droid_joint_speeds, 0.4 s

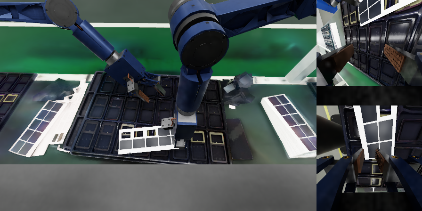R joints -152 -74 98 -64 77 11, 193 -57 80, 0 -1 -100, 100 -6 0, 25. L joints -6 44 -99 50 -48 -49, 332 16 113, -13 -61 -79, 4 79 -61, 63. Torso joints 46. Base. Head 0 57. Camera 22 2 533, 55 1 -84, 0 -100 -1

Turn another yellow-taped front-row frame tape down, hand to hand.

[0.00, 0.00, 0.00, 0.00, 0.00, 0.00, 0.65, 0.00, 0.00, 0.00, 0.00, 0.00, 0.00, 0.13, 0.000, 0.000, -0.051, 0.000, 0.00, 0.00]
